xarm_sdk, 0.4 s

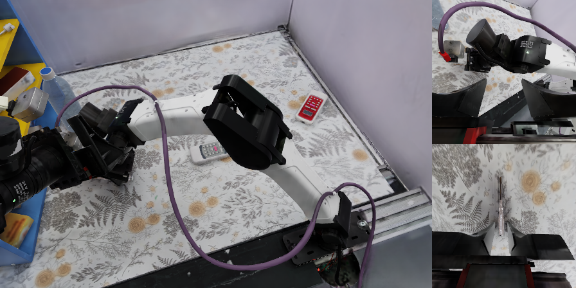R 303 128 17, 16 47 -87, 94 -33 0, 31. L 217 116 232, 69 -53 -48, -29 -82 49, 84. Camera -137 3 702, 55 -17 -82, -31 -95 0
right.set_servo_cartesian([302.9, 127.9, 17.4, 180.0, -29.7, 70.8])
right.set_gripper_position(315)
left.set_servo_cartesian([217.2, 116.1, 231.7, 134.5, -46.5, 16.9])
left.set_gripper_position(850)

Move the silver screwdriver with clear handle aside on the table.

right.set_servo_cartesian([302.1, 127.0, 16.5, 179.9, -29.7, 70.8])
right.set_gripper_position(0)
left.set_servo_cartesian([217.2, 116.1, 231.6, 134.4, -46.5, 17.0])
